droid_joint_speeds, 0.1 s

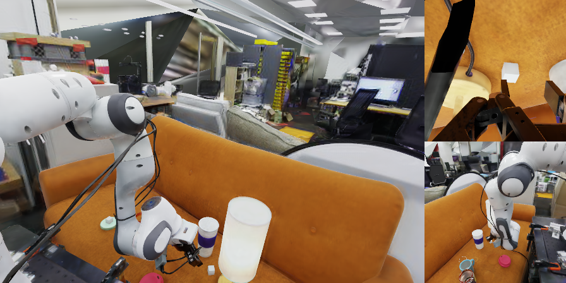R joints 7 83 -18 -112 11 213 45, 495 -201 91, 33 -35 -88, 74 68 0, 46. Camera -75 -454 820, 87 34 -34, 39 -92 7

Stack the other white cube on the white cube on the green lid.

[-0.05, 0.08, -0.01, 0.12, -0.02, -0.03, 0.00, 0.48]
